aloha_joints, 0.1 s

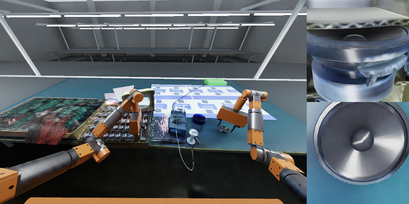R joints 152 -66 -85 -62 8 126 19, 550 -523 51, 1 0 -100, -61 -79 -1, 73. L joints -139 -104 132 -82 -40 129 28, 468 107 71, -19 0 -98, -98 0 19, 59. Torso joints 33. Base. Camera 54 0 612, 83 0 -56, 0 -100 0
[-2.420, -1.811, 2.312, -1.426, -0.695, 2.260, 0.481, 0.67, 2.660, -1.147, -1.482, -1.082, 0.148, 2.204, 0.331, 0.83, 0.033, 0.000, 0.000, 0.000]

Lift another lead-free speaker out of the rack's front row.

[-2.436, -1.815, 2.306, -1.413, -0.705, 2.269, 0.489, 0.21, 2.665, -1.142, -1.466, -1.106, 0.161, 2.220, 0.330, 0.95, 0.033, 0.000, 0.000, 0.001]
